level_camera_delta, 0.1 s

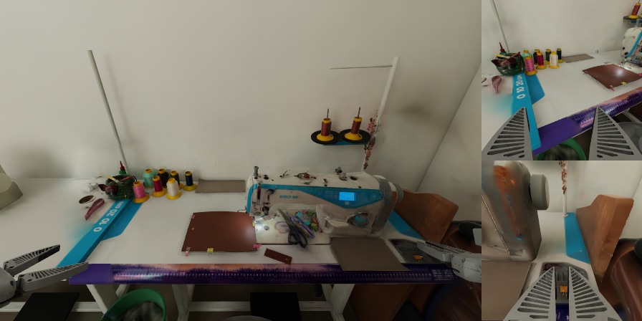R 594 524 432, -1 53 85, 100 0 1, 21. L -466 473 351, 37 47 80, 91 0 -41, 119. Base. Camera 582, 0 45 89, 100 0 0

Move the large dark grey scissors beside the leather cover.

R488500501500500500501 L500500500500500500501 B500500500
